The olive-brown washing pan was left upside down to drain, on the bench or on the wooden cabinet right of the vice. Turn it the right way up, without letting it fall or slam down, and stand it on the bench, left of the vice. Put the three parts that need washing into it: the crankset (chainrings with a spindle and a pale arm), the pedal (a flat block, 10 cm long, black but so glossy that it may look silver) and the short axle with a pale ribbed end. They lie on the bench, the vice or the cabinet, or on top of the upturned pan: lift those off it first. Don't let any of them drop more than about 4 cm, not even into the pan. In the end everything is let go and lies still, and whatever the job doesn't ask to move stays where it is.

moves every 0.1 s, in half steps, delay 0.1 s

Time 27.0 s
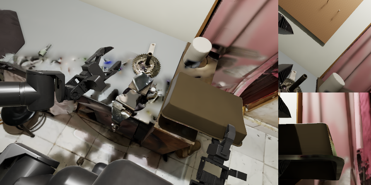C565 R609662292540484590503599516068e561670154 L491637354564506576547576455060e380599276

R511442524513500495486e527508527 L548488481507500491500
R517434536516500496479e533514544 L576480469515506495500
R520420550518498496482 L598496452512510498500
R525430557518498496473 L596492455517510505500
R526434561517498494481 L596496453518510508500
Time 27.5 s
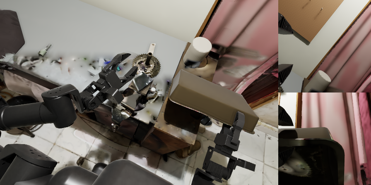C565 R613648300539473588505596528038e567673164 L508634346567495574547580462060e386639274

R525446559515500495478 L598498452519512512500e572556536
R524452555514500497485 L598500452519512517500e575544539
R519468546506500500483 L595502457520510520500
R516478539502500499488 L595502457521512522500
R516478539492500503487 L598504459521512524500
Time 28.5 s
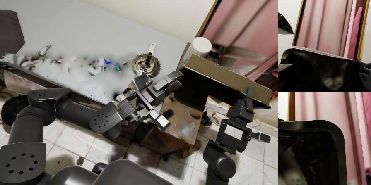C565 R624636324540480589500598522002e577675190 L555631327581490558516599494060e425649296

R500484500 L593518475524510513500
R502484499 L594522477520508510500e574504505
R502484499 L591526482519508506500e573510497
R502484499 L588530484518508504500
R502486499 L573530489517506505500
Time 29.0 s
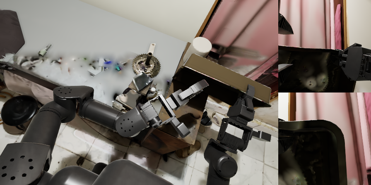C565 R624636325540481590500598521002e578674191 L576633321585486550510599511060e442649299

R502486499 L564524488514506503500
R501488497 L535518496508504504500
R501492497 L512512498
R499496498 L500508500
L500510500
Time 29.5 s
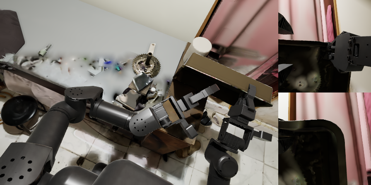C565 R624635324540479589501597522002e578674191 L588636319587482545510598519060e452648298

L500510500
L501508497
L500506500
L500504500
hold
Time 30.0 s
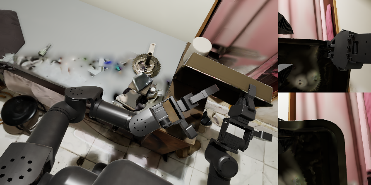C565 R624634324540479589501597522002e578674191 L588637319588483545509598520060e452648298

hold
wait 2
L525496510
L548492521501500502500
L563480528503500503500
L564472537
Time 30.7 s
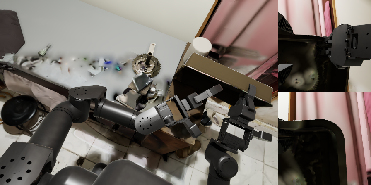C565 R624635324540479589501597522002e578674191 L595638321588485544507598520060e457647298

L561474535502498499492
L556478533500498500492
L546480528500500500481
L539480526501500497485
L521486518501498497460
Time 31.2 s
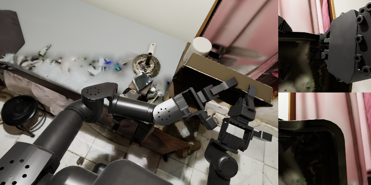C565 R624635324540479589501597522002e578674191 L609635328589486544505598521048e469642297

L507490508499498498460
L501492502499500498465
L499490503499500498483
L499496504
R499496503 L498498505
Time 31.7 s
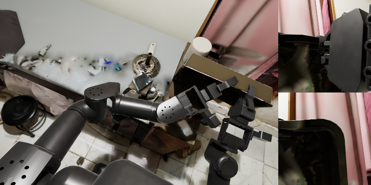C565 R624635324540480589500598522002e578674191 L611633328588485544506598521002e472641296

R499496503 L498498505
L499498503
hold
hold
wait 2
R500500500500500500540
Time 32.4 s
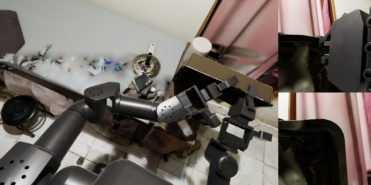C565 R624635325540479589501597522002e578674191 L611633329588485544506598521002e472641296

R500500500500500500540
R500502500500502500540
R502512499498500501530 L502494499
R503520501497500503519 L501492497
R504518501496502501510 L501492497
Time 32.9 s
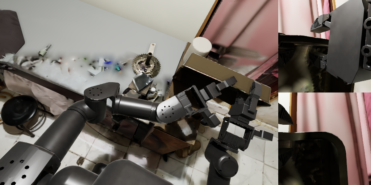C565 R623632325539476589502597525047e578674192 L610634329588486545505598520001e472641296

R502512499 L501494496
R500508500 L501494496
R500506500 L501494497
L501494497
L501494497
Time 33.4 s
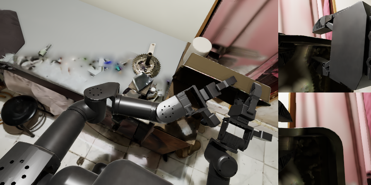C565 R624634324540478589501597523056e578674192 L610634330588486545505598520001e472641296

L501494497
L501496497
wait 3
R493504475 L499496498
R486510450 L499496498
R487516428 L497492499
R490518419 L496488501
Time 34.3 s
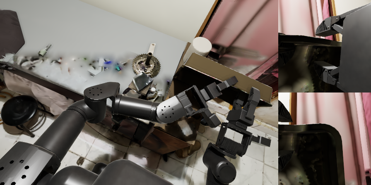C565 R622636318540478589501597523056e576674184 L610633329588486545506598520001e472641297

R510528403 L495470498
R526534389 L492456496
R538538387 L490446495
R534536394e470464404 L489442498
R530528417e471472430 L490452501
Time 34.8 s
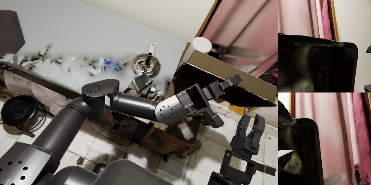C565 R626643293540478589501597524056e572669160 L609626327589487544505598520001e471638299

R525522434 L492464503
R513510466 L495480504e499484509
R506506487 L496488506e498488507
L497496503
L499504503
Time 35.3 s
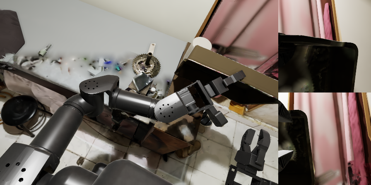C565 R630647282540478589501597523056e568665150 L608619327588485545506598520001e470635301

L499504503
L501504502
L501504502
L499504503
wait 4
L482486515496500501500
L461472529492500503500
L438434552494496500500
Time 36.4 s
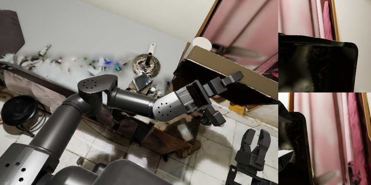C565 R630647282540478589501597523056e568665150 L606621328589489544504598518001e467634302

L426404560497492497500
L420394561499488496500
L417398559499484496500
L415400558499482496500
L413400559499480496500
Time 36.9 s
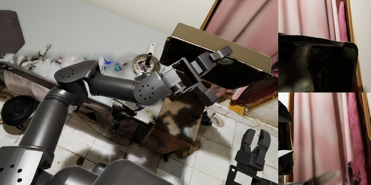C565 R630647282540478589501597523056e568665150 L589605342585491552501599515001e455627308

L401424563501476496500
L394448566501472496500
L388476568499470498500
L387484564501470497500
L384490561502468499500
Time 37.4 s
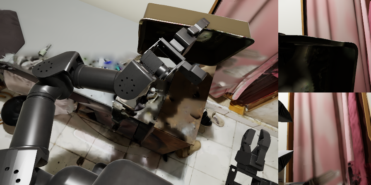C565 R630647282540478589501597523056e568665150 L561591360569491572499599513001e441621310

L385500558500466500500
L384498554502466499500e463500496
L382496551502466499500e464500496
L380500551499464498500
L380500549500462500500
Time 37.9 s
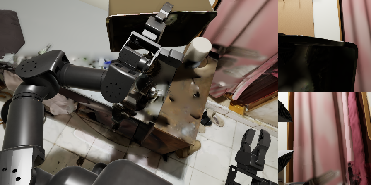C565 R630647282540478589501597523056e568665150 L531591375543490590496599513001e431621309

L388522542500464500500
L391548541497466499500e480528490
L398576536490468497500e485546488
L393582538487466492500
L389574535485464488500
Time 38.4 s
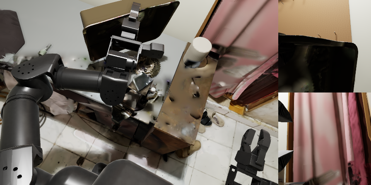C565 R630647282540478589501597523056e568665150 L503602385514494599495600507001e426624308

L394576531483466489500
L394578529479464484500
L390572526479462478500
L394570525478462474500
L397570522477464472500
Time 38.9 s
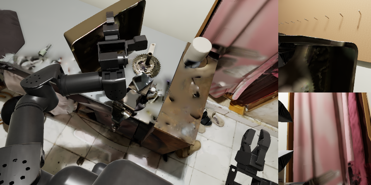C565 R630647282540478589501597523056e568665150 L477620391484510598509599491001e428636304

L409560518478466469500
L416554515480466467500
L434544511482468466500e552534486
L446540509483470466500
L468532505487476471500
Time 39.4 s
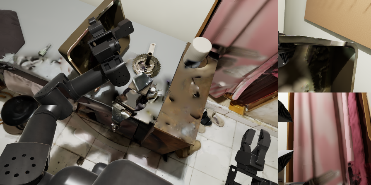C565 R630647282540478589501597523056e568665150 L458633395463534587539590482001e437646300

L484522502490482478500e558514490
L496506501495490487500e541514490
L496508499497496492500
L494506500
L496502499
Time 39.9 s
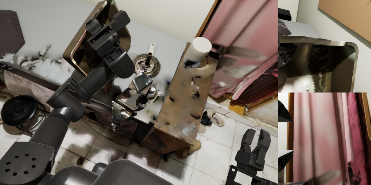C565 R630647282540478589501597523056e568665150 L455637395459543581552583482001e446649298

hold
hold
hold
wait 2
L491516503499500496500
L481532507497500492500
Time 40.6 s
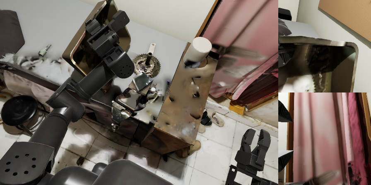C565 R630647282540478589501597523056e568665150 L455637395459543580553583482001e446649298

L474542509497500492500
L478546510495502493500e500532477
L468544511493502486500e500532477
L458548513491500480500
L446546515491498476500
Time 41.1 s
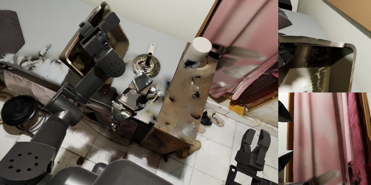C565 R630647282540478589501597523056e568665150 L447647398465551579561576479001e443653295

L443544518491500474499
L441550519487500471499e499518485
L443556518487500469499e508516487
L440570517485498465499
L442576516483500464500
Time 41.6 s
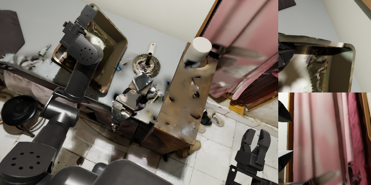C565 R630647282540478589501597523056e568665150 L433658404479564574578556473001e440655293

L448582514483500464499
L452584513483500464499
L461586510483500466499
L467586508486500467499
L475582507487502469499
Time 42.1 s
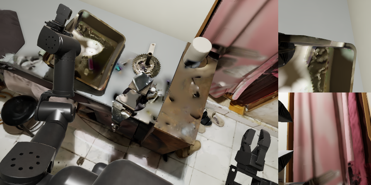C565 R630647282540478589501597523056e568665150 L421673408499575567591528469002e436654295

L478578504486502473499
L485566501487500477499
L491558499489500481499
L496548499492502484499
L497544499493502487499
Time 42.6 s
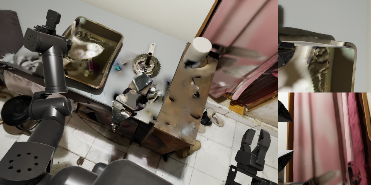C565 R630647282540478589501597523056e568665150 L415689410518578560594503467002e432649298

L499538496492500490499
L501536496492500490499
L501534496495502491499
L501534496495502491499
L501530496495502493499
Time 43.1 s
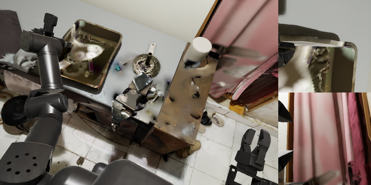C565 R630647282540478589501597523056e568665150 L414696410526578557594493467002e430646299

L502528495495500493499
L503522497
L503516497
L502512495
L502512495
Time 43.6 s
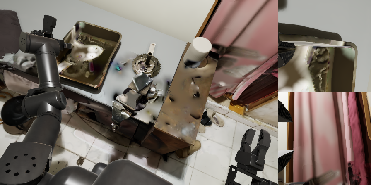C565 R630647282540478589501597523056e568665150 L414698411529578556594489468002e429644300

L504512494
L502510495
L502508495
L501506497
L502504499
hold
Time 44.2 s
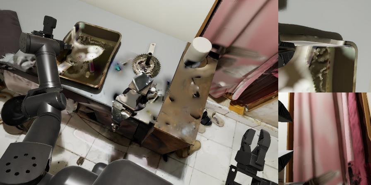C565 R630647282540478589501597523056e568665150 L414699410529578556594489467003e429644300

hold
hold
L502502499498500501540
L502502499498502501540
L504496501501502497540
L501490504502500499529
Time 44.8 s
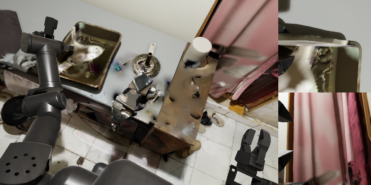C565 R630647282540478589501597523056e568665150 L414701409528579554594489467027e429644300

L501494502502500499517
L503498501499500498509
hold
hold
hold
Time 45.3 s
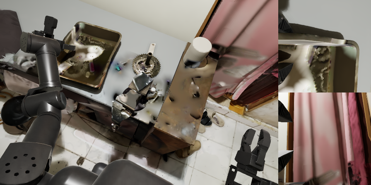C565 R630647282540478589501597523056e568665150 L415700410529579555594489467055e429644300

hold
L497466499
L497434499
L490390497
L487370488
L441416470510500505500
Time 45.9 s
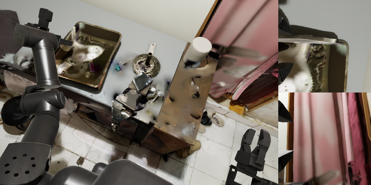C565 R630647282540478589501597523056e568665150 L414685408530579554594487467055e427643300

L400476453513500508500
L372536438511498507505
L370546440513500506505
L375554441510498505505e437544431
L382550444510498505500e443532435
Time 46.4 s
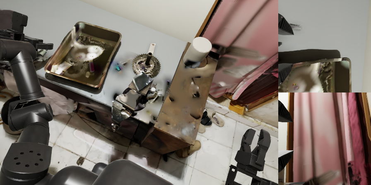C565 R630647282540478589501597523056e568665150 L389683397527574562593496465059e415652290

L408538456508498506500
L433528467505498502500
L467516484
L485506493
hold
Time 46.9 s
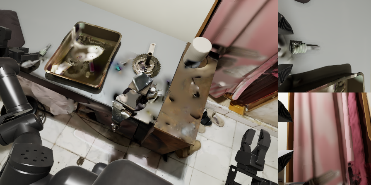C565 R630647282540478589501597523056e568665150 L373690389525571566594500465060e407656280

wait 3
L505522520
L512544540500498500500
L521554548
L526550548
L520540538
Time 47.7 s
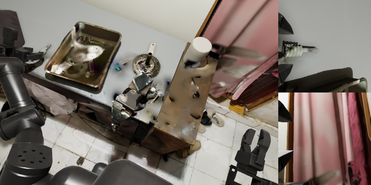C565 R630647282540478589501597523056e568665150 L374697395523571567594501466060e408653284

L516530528
L510518517500500500460
L507508508500500500460
L505504502498500501460
L505502502498500501465
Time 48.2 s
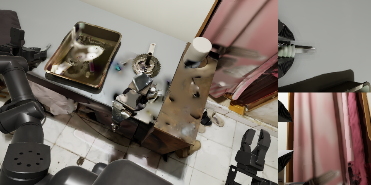C565 R630647282540478589501597523056e568665150 L376703401523570567594500467032e409648289

L505502502500500500473
L503502501500502500473
L503476501500502500473
L502448499
L506422504505498502490
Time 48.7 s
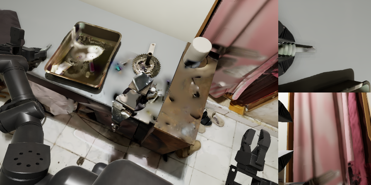C565 R630647282540478589501597523056e568665150 L377701401524571566594499467028e409648290

L511418507507498502490
L508452506
L499480504
L501496502
L501496502
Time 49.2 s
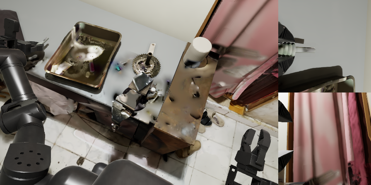C565 R630647282540478589501597523056e568665150 L378690401523569568595500468028e412651289

L501496502
L501496502
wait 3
L523476505511496496490
L545456507521490493490
L578448510530482489490
L596444512534476488490
L621464512522474490490
L626480512507472495490
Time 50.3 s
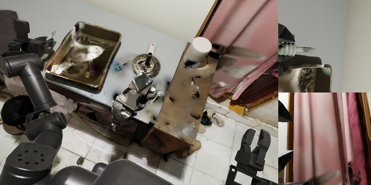C565 R630647282540478589501597523056e568665150 L396680404516553583598500481028e428662285

L636482517487476500490e585490518
L636476519471478502490e564456549
L605510515470482504490
L589550517473488501490
L546592503480494499490
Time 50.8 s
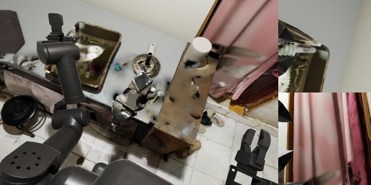C565 R630647282540478589501597523056e568665150 L424681407497567575600500504028e449659290

L518590502493500498490e501516485
L494582496e484526478
L491566493
L493540498
L494536496
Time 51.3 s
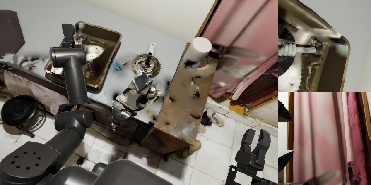C565 R630647282540478589501597523056e568665150 L428697408496571571600501504028e452659289

L499526496499500498515e481512490
L499518496499500498515e476512492
L492506496499500503513
L499506496498500501506
L501506497
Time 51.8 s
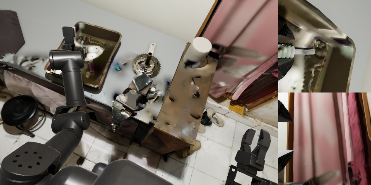C565 R630647282540478589501597523056e568665150 L427702408497570571600500505040e449661288

L499504498
L499504498
L501504497
L501504497
L502504499
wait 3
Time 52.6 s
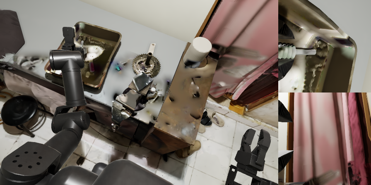C565 R630647282540478589501597523056e568665150 L427702408497571570600500505041e449661287

hold
L500470483
L502440465
L513404447504500501500
L523390432507498502500
L567412432518496498510
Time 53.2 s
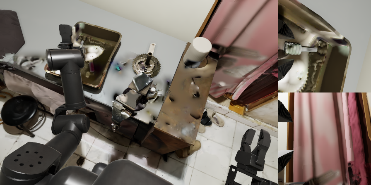C565 R630647282540478589501597523056e568665150 L429689399497571570600499506041e449664284

L611444435528494494510e545554412
L635474426523506494516
L625464415525514498512e467560397
L625464409518536502515e437546418
L612468409510554509510e393528449
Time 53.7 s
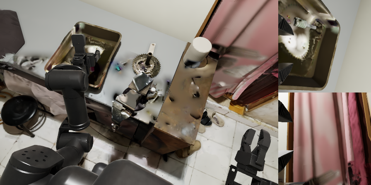C565 R630647282540478589501597523056e568665150 L455677383504557582600495499058e449673269

L577474426505556515512
L559480434502556516508
L574480427497556514513e372452535
L586480420495552515510e401442550
L601484413490546512514e439440562
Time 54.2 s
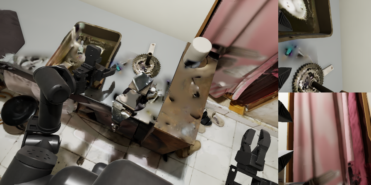C565 R630647282540478589501597523056e568665150 L479670363538558572587503451074e421671269

L606486411487540511510
L604494416484528508512
L600494424486520507509e507454561
L580498439487514505508e486448550
L552502456492510507505
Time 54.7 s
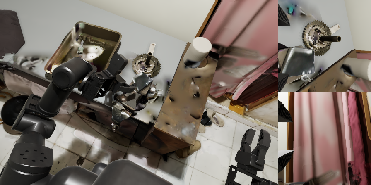C565 R630647282540478589501597523056e568665150 L503667343552567553571501430089e417660283

L528502477495506504500
L511502494e494490508
Le490494501
hold
hold
